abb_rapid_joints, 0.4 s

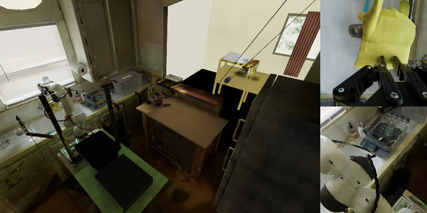R joints -6 31 5 -70 -3 100 88, 710 -32 407, -2 1 -100, 100 2 -2, 16. Camera -1650 438 1621, 54 -62 -57, -75 -66 0
MoveAbsJ [-6.2,30.7,5.2,-69.9,-2.9,100.0,87.6], vmax, fine, tool0;
g_MoveTo 16.0;

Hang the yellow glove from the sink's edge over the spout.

MoveAbsJ [-5.5,30.1,5.3,-70.5,-3.4,101.6,88.0], vmax, fine, tool0;
g_MoveTo 0.2;
